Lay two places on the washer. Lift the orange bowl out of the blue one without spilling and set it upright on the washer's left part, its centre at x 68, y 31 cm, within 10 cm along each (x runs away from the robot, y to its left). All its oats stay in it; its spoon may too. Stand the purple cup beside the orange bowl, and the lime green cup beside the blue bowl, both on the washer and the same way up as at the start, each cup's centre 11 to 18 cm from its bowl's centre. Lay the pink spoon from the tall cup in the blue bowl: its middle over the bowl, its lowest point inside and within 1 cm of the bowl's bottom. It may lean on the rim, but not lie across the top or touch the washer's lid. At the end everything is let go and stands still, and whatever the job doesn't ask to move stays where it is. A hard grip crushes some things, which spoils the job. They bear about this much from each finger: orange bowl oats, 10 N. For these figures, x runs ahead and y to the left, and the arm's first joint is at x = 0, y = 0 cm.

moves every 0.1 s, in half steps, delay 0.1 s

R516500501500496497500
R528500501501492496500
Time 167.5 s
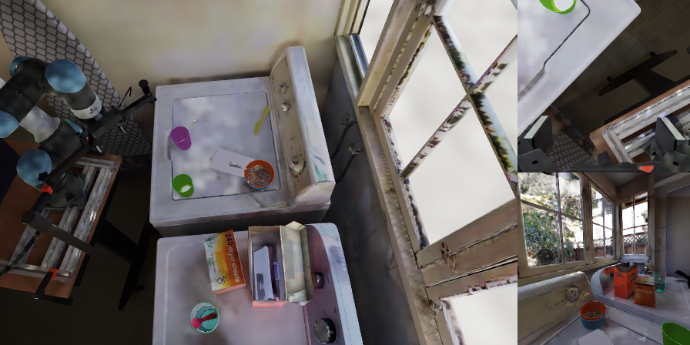C563 R381726389500600498436499423085

R571498502502480489500
R609498504505468483500
R656498506507454477500
R692498508510444471500
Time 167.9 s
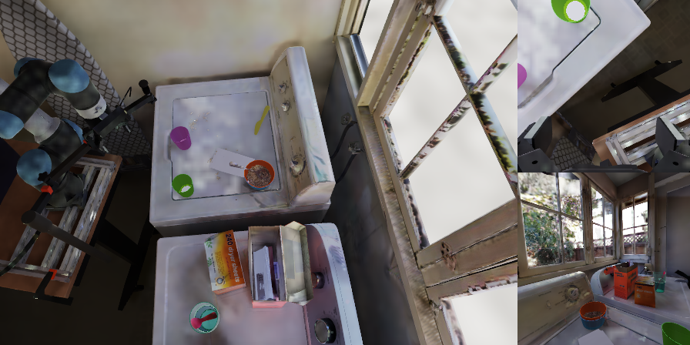C563 R388726389505600499442502419085

R714498510510438468500
R729498509509434465500
R734498509509432465500
R737498511511432464500
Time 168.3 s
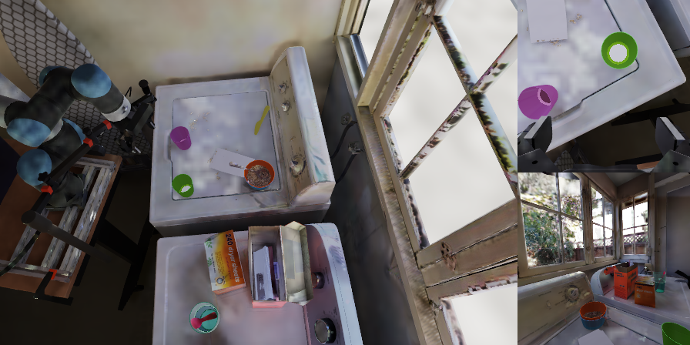C563 R412725390517598505464511407085

R724500510509434465500
R710500511510438468500
R669502509507450474500
R631504507505462480500
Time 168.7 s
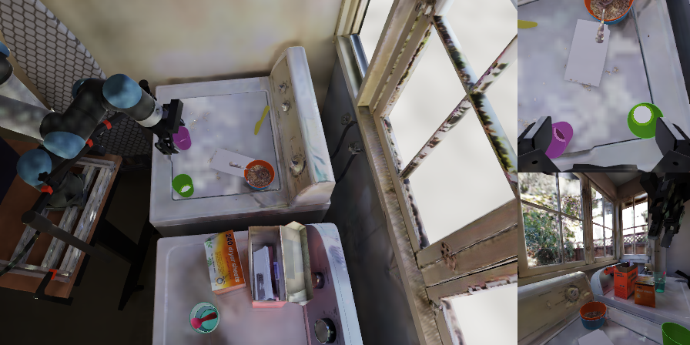C563 R439724391528595515492518402085

R587504505504476487500
R551506503502486491500
R527506503503492497500
R513506504
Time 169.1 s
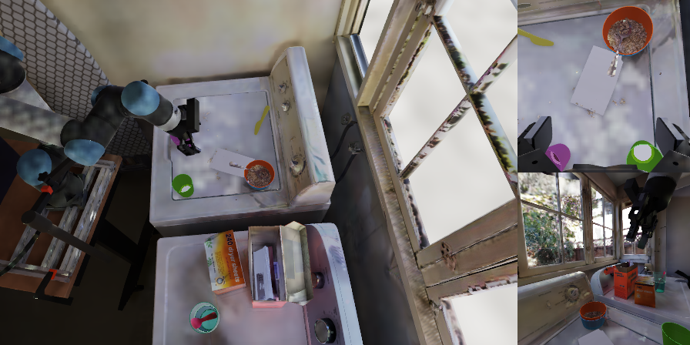C563 R451724391533592521505520402085

R506506503
R504506501
R501506501
R500504500
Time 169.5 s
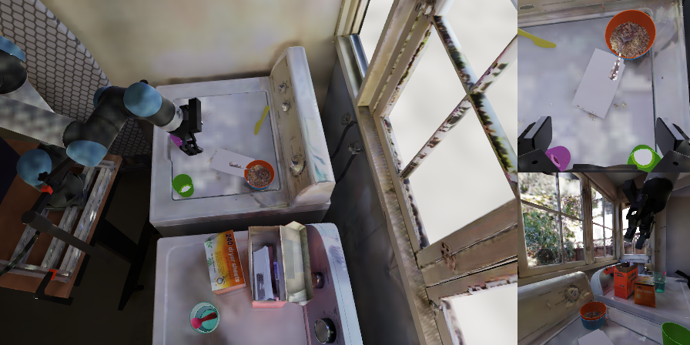C563 R453724392533592522507520402085

hold
hold
hold
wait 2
R510510495499500501460
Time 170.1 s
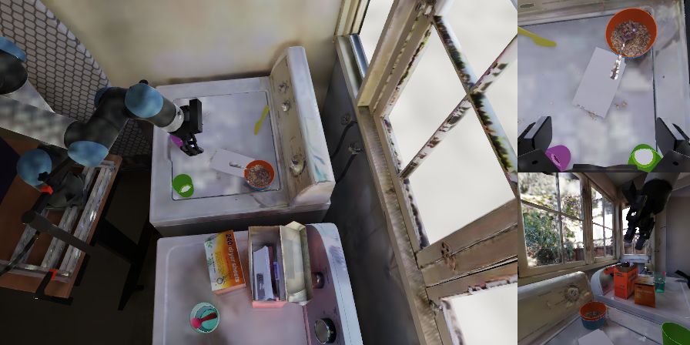C563 R453725392532592522507521402085

R521520492499500504460
R550550480498498509460
R578576470498496514490
R610606459498496520460
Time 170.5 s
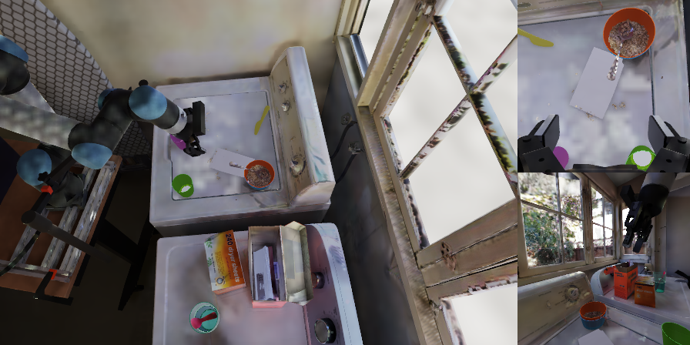C563 R455727391531593522507521402067

R632630452499494526470
R649646445497494530484
R656656443497492530485
R659666446496492531494
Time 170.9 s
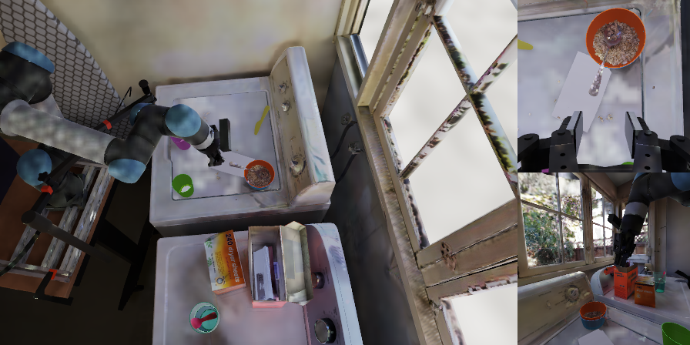C563 R470741385521595522507521402033

R659670449496492531500
R647668459497492530500
R633664469499494528500
R604638480498494523500
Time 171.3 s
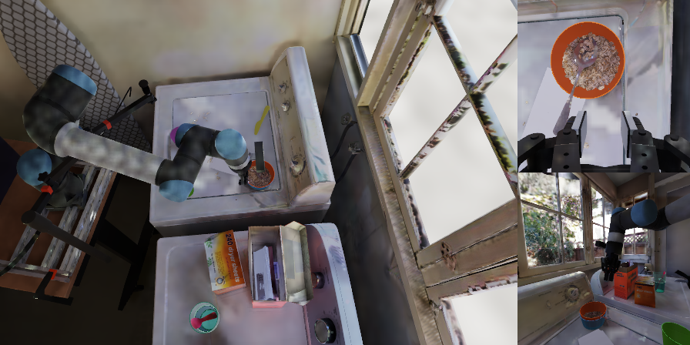C563 R489760378508597521507520402030

R579610490500496518500
R549574496499496513500
R528546501499498507500
R514526502
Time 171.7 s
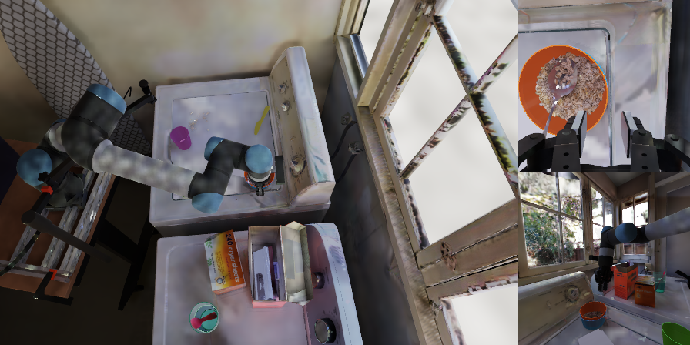C563 R499774376500598521507521402030

R507514504
R503508503
R502506504
R500504503
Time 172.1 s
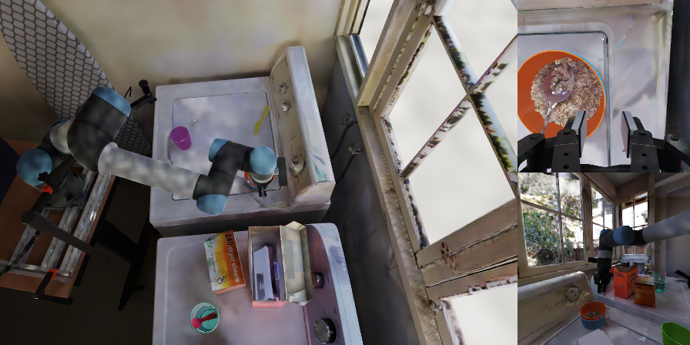C563 R500776376499598520507520402030

hold
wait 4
R499512501
R499524504
R498552509
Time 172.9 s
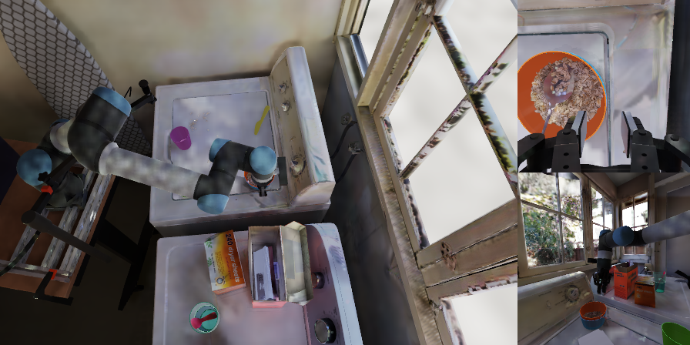C563 R501777376499598520507520402030

R498576514
R498580514
R498576514
R498556511
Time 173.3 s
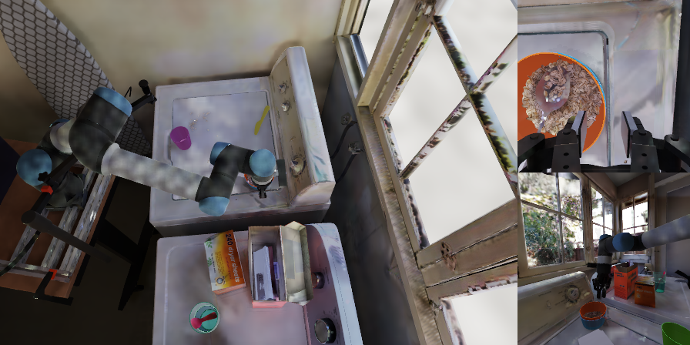C563 R501784378499598520507520402030

R499536507
R499522504
R497512503
R499508501
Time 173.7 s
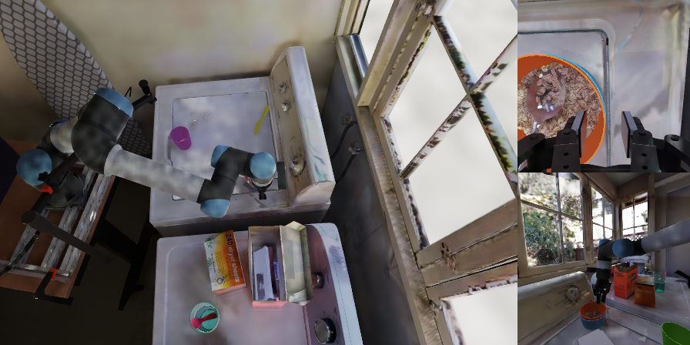C563 R500789379499598520507520402030

R499504501
hold
hold
hold
